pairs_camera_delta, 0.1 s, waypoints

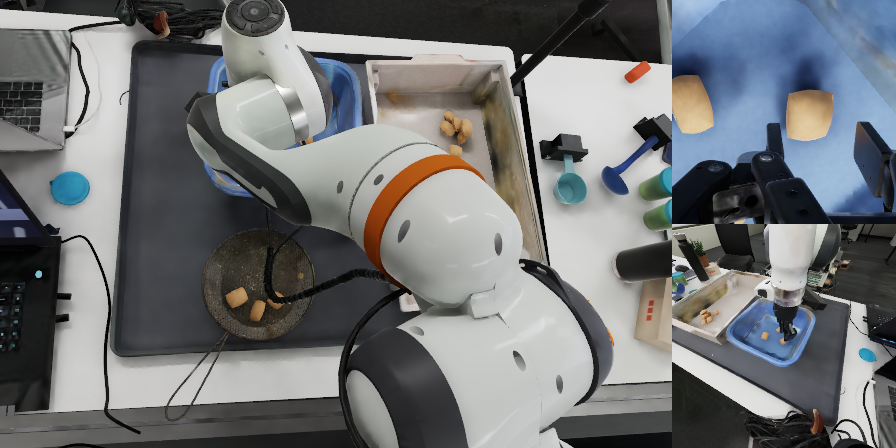R -144 -173 846, -16 22 96, -74 -68 4, 42. Camera 855, 16 -23 -96

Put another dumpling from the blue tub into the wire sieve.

position x=+0 y=+0 z=+0 rotation rx=-0.4 ry=+0.3 rz=+0.0 grip=-1
